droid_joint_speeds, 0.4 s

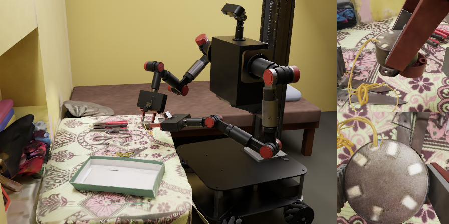R joints 146 -110 -103 -70 8 103 -13, 481 -28 148, 34 29 -90, 64 -77 0, 50. L joints -89 -83 145 -114 9 29 -12, 446 23 163, 63 -75 -20, -76 -64 0, 70. Camera 992 1675 855, -32 -88 -34, -94 34 0

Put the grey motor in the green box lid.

[0.00, 0.00, 0.00, 0.00, 0.00, 0.00, 0.00, 0.88, -0.08, -0.27, -0.05, 0.49, 0.03, -0.29, 0.05, 0.00]
